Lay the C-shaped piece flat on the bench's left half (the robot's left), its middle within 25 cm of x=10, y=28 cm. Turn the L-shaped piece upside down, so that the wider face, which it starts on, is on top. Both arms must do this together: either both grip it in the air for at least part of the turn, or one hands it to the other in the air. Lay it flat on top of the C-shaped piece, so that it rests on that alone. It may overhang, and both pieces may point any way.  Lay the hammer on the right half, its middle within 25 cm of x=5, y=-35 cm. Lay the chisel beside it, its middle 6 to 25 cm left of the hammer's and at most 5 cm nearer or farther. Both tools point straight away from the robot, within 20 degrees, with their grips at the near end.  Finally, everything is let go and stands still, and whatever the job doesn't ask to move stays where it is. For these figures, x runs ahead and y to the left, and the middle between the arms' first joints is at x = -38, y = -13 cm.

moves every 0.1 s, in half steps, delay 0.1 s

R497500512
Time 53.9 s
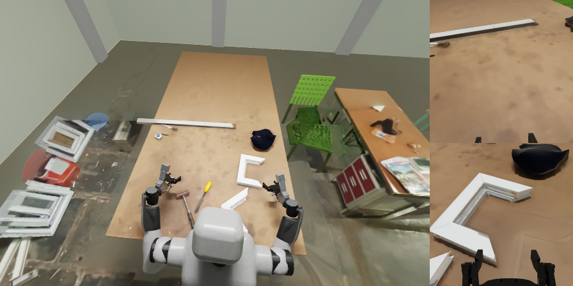C551 R594776389483557580598502520071e579770268 L434776400527558576594501466071e426767275

R492500523502498498500
R485502548504494496500
R480502566504492496500
R471502591506492495500
R464500606507492493500
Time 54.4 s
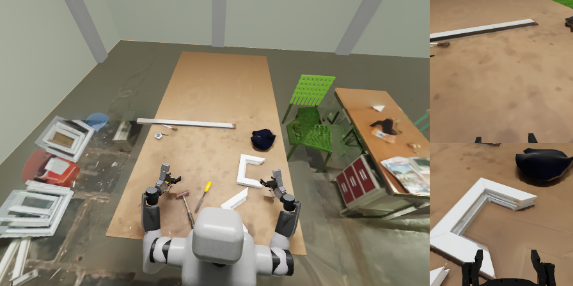C551 R591777400482556581597499523071e579770276 L434776400527558576594501466071e426767275

R444506602504500496500
R433510593500510498500
R413514571496518502500
R407516551494526505500
R403518532493530507500
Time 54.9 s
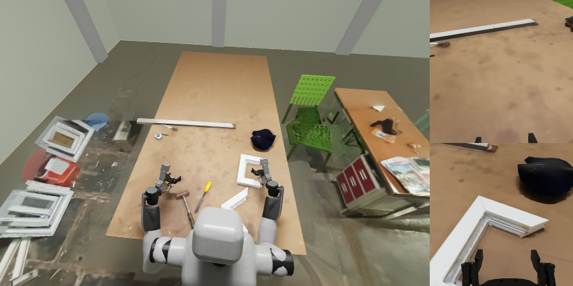C551 R576781422495557582599495510071e566769293 L434776400527558576594501466071e426767275

R405520517493532507500
R417516510493528507500e433490509
R426516507493522507500e479494510
R448512505494518503500
R456510504494516501500
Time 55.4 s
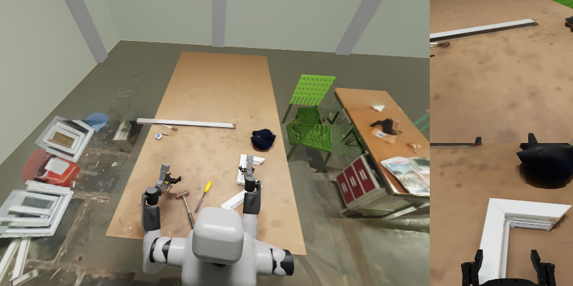C551 R560785424511562577599500486071e549767297 L434776400527558576594501466071e426767275

R462508506496512500500
R470504505498510500500
R484502504
R492498503
hold
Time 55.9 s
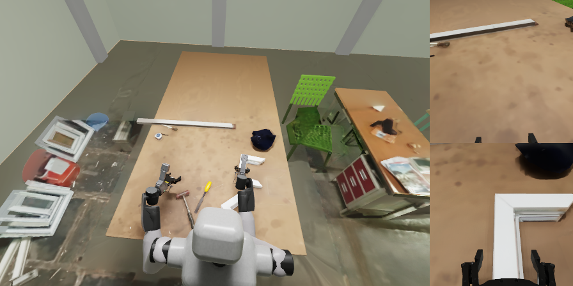C551 R554787425518565574597500477071e548766299 L434776400527558576594501466071e426767275

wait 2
R499510506
R501520510
R506540516
R508550521500498500500e547502511
R510552519e554500513
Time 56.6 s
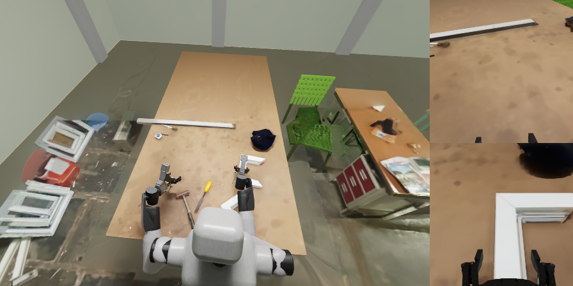C551 R553792427517564575597501477071e550766300 L434776400527558576594501466071e426767275

R518544518
R509528513
R503518508
R502508504e531498507
R502504502e537498506
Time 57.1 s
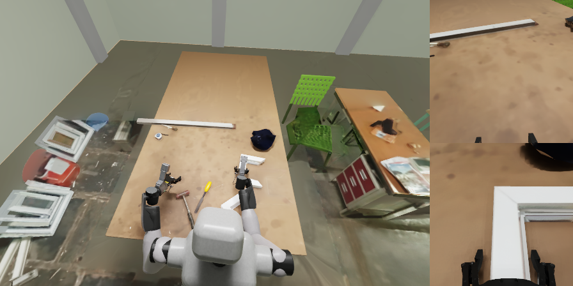C551 R554800431517565575597501478071e556766302 L434776400527558576594501466071e426767275

R506500501500498496460
R504498502500498498460
R500500500500500500460
R500498500500500500460
R500498500500500500460e527498505
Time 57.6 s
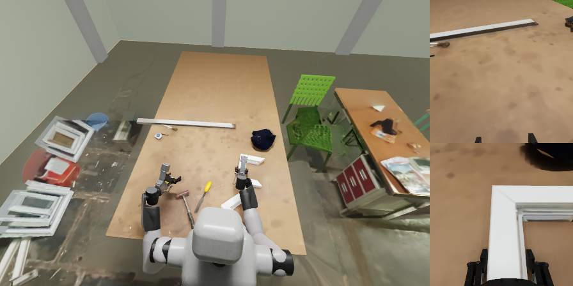C551 R555800431517565575598500478056e561766303 L434776400527558576594501466071e426767275

R500498500500500500460e531496505
R502484502
R502468502
R500440502
R498418504
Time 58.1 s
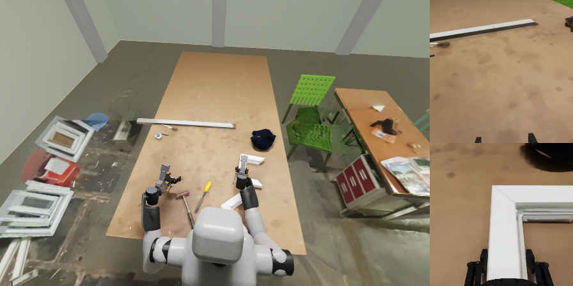C551 R555796430517566573598499478057e563765305 L434776400527558576594501466071e426767275

R499424506e520490518
R497440506e526488518
R502468504
R500484504
R498494502
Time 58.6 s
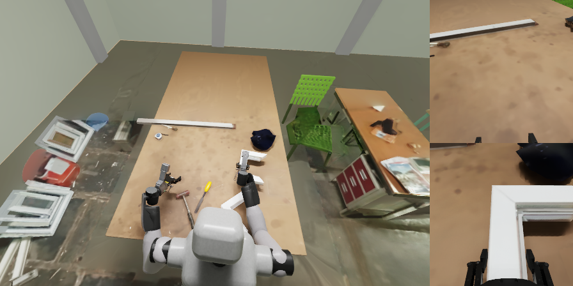C551 R555786431517565574598500478057e565764307 L434776400527558576594501466071e426767275

R498494502
R498496500
R498496500
R500496502
R500496502
hold
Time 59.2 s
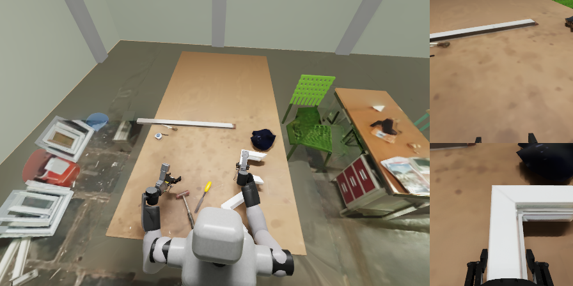C551 R555785431517565574598500478057e566763307 L434776400527558576594501466071e426767275

hold
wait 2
R488498497500494500490 L499500490
R475498494500490500490 L498500480
R446498487500480500490 L498500464
R426500479500472500490e529500493 L497500454
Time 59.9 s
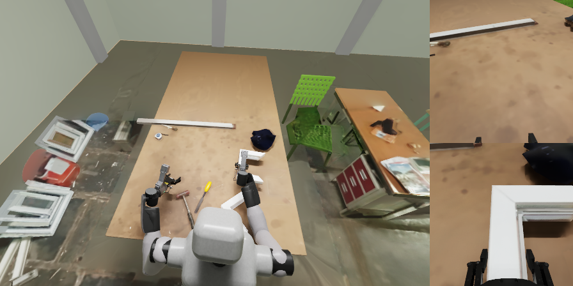C551 R551784430513564576599500483057e567763307 L434776398527558577594501466071e426767272

R399498474500462500490e538496496 L497502448
R389494471500456498490 L497502448
R376490468500450498490 L498502458
R372490468502450498490 L497502468
R372492468502450498490 L498500484
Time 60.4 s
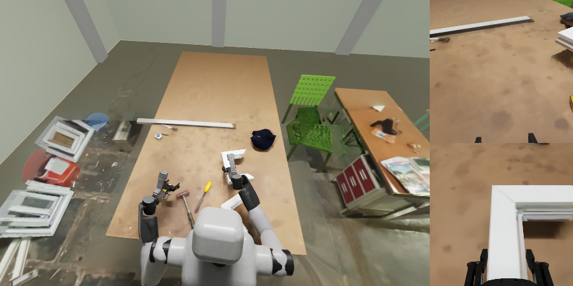C551 R520783422481564574597500525057e574761309 L433776386527558577594501466071e428766261

R370492469502450500490 L499500494
R374496470500450498490
R374500470500450498490
R375500472502452498490
R373500472502452498490
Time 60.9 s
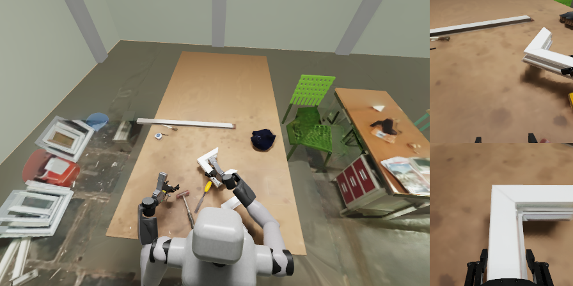C551 R489783414452564560578501562057e575754318 L433776386527558576594501466071e428765260

R370502471502450500490
R371502473502450500490
R387512475502456498490
R398516480502462498490
R422532486500472498490
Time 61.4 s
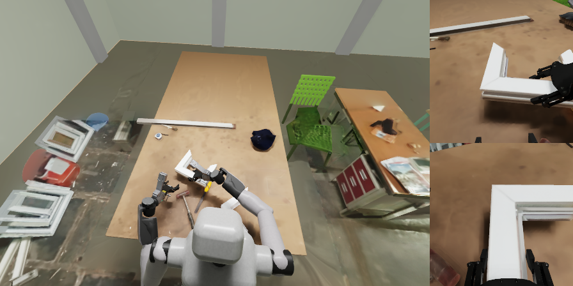C551 R458785405431564535545500589057e565743330 L433776386527558576594501466071e428765260

R441540490500478498490
R469550493500488498490
R486552497
R494546499
R495538494
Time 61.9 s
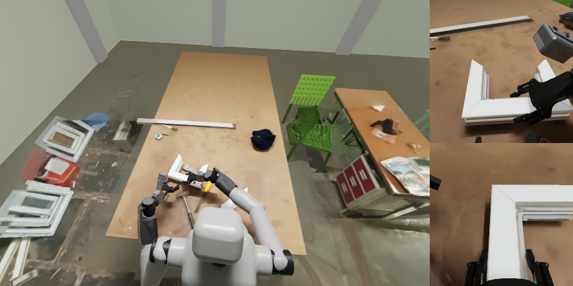C551 R448795404428564526533498594057e554739333 L433776386527558576594501466071e428765260

R496520496
R498514496
R496506496498500502515
R496504496498500502515
R496502496498500500513
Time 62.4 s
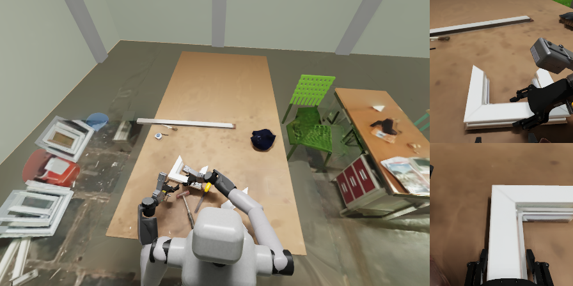C551 R447799404427564526533499595067e552740332 L433776386527558576594501466071e428765260

R500506498
R502506498
R502506498
R502504498
R502504498
hold
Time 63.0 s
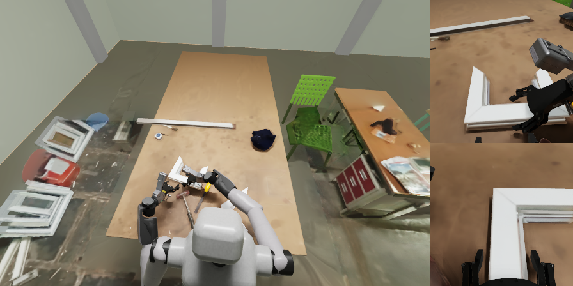C551 R447799403428564525533499594070e552740332 L433776386527558576594501466071e428765260

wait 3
R502494500
R506488499
R510474497
R516462496
R525452491504494500500
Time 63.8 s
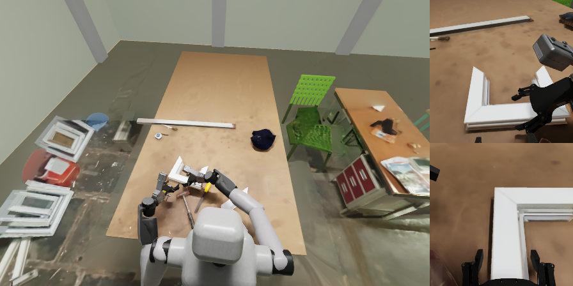C551 R449796402428565525533500594070e557739332 L433776386527558576594501466071e428765260

R533446487508488497500
R548450477513476493500
R555456466517466488500
R570468459523454484500
R576472452526444481500
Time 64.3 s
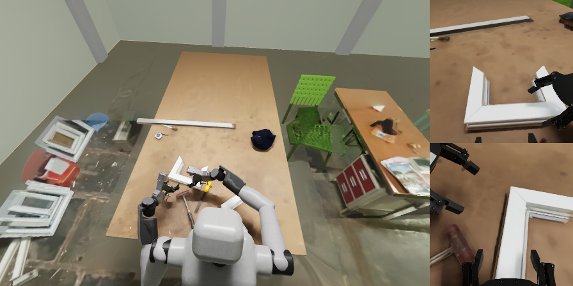C551 R459786395427567515512491599070e569735335 L433776386527558576594501466071e428765260

R585478449530440477500
R585480447532438477500
R585480445532436477500
R587482445530436477500
R585486445530436477500
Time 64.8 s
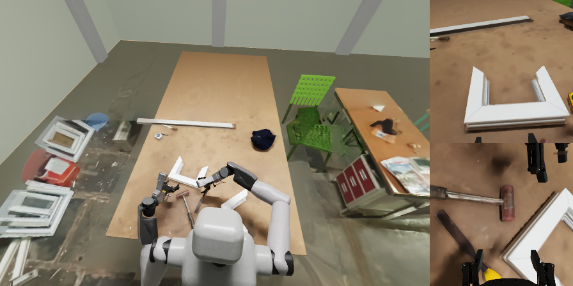C551 R481780378440580494449468580070e586720336 L433776386527558576594501466071e428765260

R585490443530436477500
R583498442530434477500
R583504444530434477500
R585512441530436477500
R582516440528436477500
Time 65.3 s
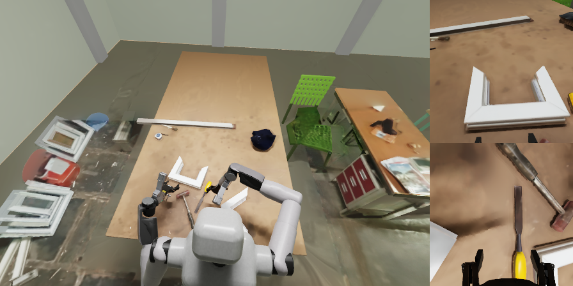C551 R500781365462592488411467533070e595710335 L433776386527558576594501466071e428765260

R582520438528434477500e536450482
R582520440528434479500e536446480
R585518441528436477500
R579518442526440479500
R563514448520450482500
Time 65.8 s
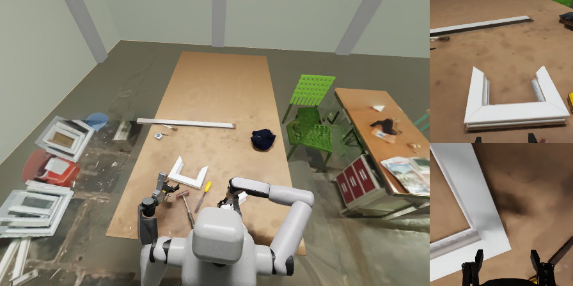C551 R523786350488599500407489465070e604701330 L433776386527558576594501466071e428765260

R552512455517458486500e522470482
R535508470511470491500e513466489
R528504479507482491500
R513502491504492496500
R505502493
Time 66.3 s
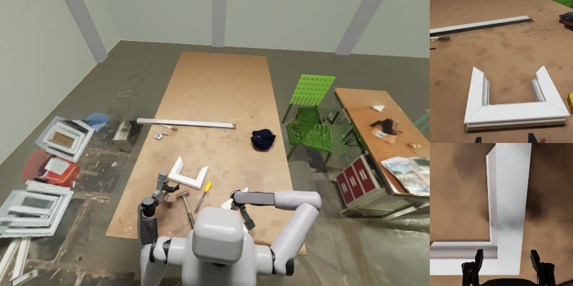C551 R531788343495600507416500445070e608697326 L433776386527558576594501466071e428765260

hold
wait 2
R500512500
R500522500
R502544498
R500558498
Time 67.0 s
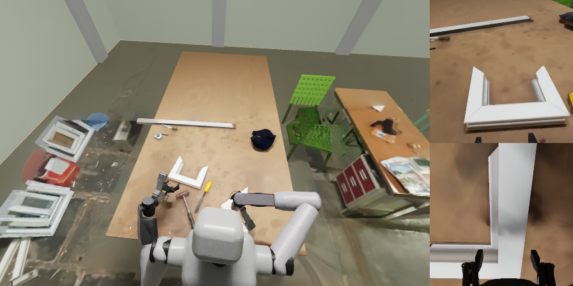C551 R531792344495600508417501444070e608699327 L433776386527558576594501466071e428765260

R500558496e489522509
R500550496e489518509
R500534498
R500522496
R500512498
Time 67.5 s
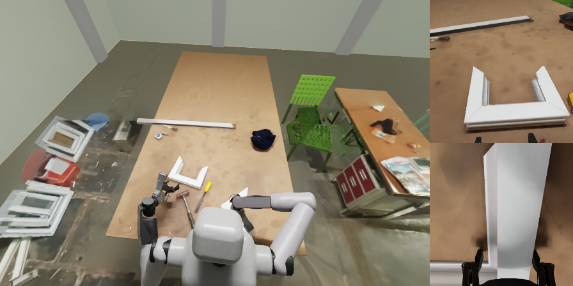C551 R531802343495600508417500444070e606704328 L433776386527558576594501466071e428765260

R500506500
R500502500500500500460
R498500500500500500460
R500500500500500500460
R500500500500500500460
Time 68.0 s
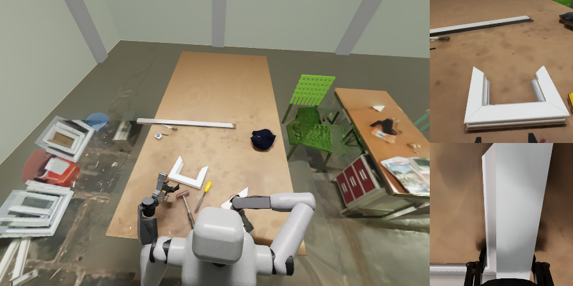C551 R531803343495600507417500444059e606704328 L433776386527558576594501466071e428765260

R500498500500500500460
hold
R500484500
R500470500
R499442506
R499424508
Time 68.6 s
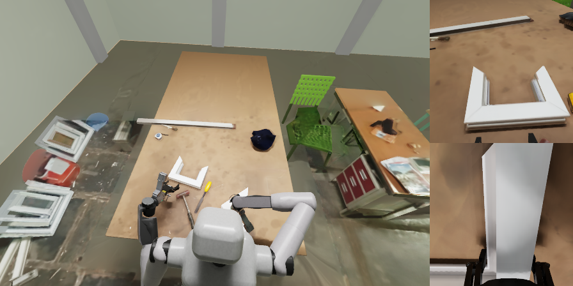C551 R532800342496600506417500445059e606702328 L433776386527558576594501466071e428765260

R497432510
R499450510
R499472506e500470498
R499488506e498480500
R500496502
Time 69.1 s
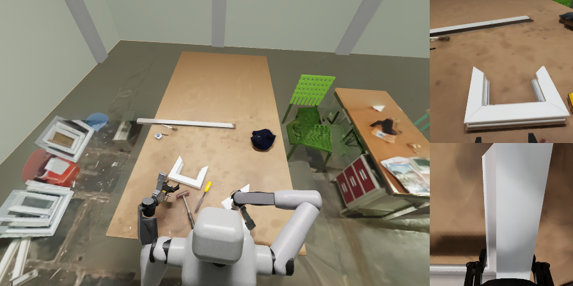C551 R531788343495600507417500445059e608694327 L433776386527558576594501466071e428765260

hold
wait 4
R497490506496504504490
R493480513493508509490
R491460531488514517490
R486444542482520526490
